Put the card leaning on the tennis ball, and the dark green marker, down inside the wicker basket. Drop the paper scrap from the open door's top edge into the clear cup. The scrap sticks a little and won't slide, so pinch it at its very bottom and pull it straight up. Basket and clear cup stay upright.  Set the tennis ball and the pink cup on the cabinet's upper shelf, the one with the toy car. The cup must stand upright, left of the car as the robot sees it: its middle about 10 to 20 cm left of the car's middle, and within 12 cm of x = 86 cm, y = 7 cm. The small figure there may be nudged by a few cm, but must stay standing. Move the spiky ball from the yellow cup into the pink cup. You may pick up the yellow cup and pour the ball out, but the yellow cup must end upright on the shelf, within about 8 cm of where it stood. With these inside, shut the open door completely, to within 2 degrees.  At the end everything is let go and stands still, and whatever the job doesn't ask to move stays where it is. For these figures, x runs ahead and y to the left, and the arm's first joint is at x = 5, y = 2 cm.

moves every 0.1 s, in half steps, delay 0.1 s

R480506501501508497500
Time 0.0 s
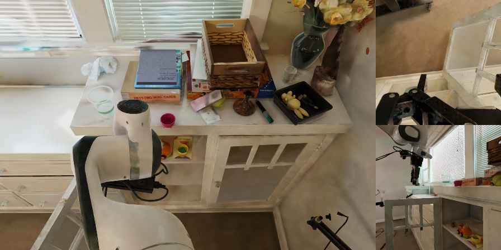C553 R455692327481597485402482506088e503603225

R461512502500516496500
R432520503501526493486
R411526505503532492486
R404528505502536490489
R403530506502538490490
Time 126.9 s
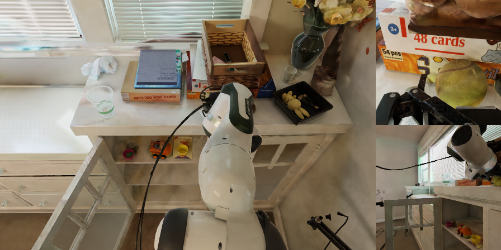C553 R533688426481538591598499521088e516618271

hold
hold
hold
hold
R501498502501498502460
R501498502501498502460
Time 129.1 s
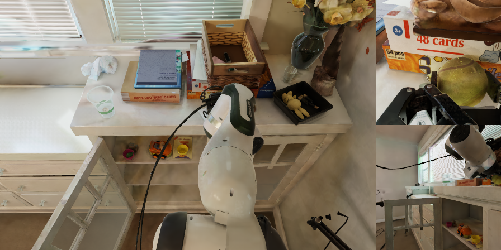C553 R534685422481537591598499521063e515615266

R513472411496498500490
R499482409487494493490
R487490408479490486490
R470498410471488479490
R462500411468488471490
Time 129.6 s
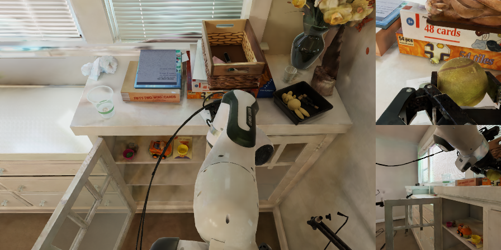C553 R534682407480545587596494526063e511609254

R460500415464488469490
R457500419464490464490
R458500420464490464490
R461500421466492463490
R459508427469488464490
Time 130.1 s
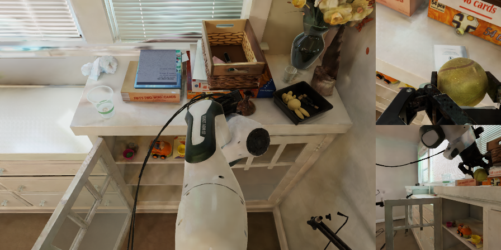C553 R526683393483568571590481540063e505605243

R457518432471486465490
R454538445479478470490
R453556456485474474490
R463554471490476480490
R463560480492472479490
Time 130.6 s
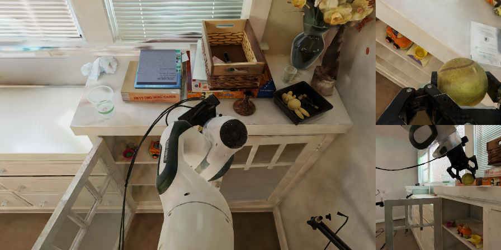C553 R517691382488580559579472554063e502604237

R461562488494470479490
R460560496496468479490
R453568501498466479490
R452572506501464479490
R453570508501466479490
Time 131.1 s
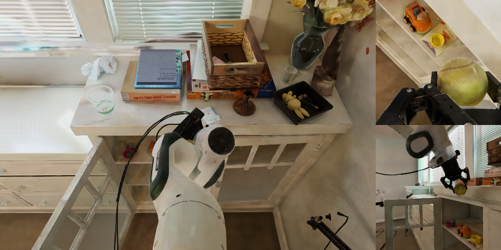C553 R509704377486584552565468569063e501604239

R451572509501466479490
R451572509501466479490
R453568510501466479490
R452570511501466479490
R450572512501464479490
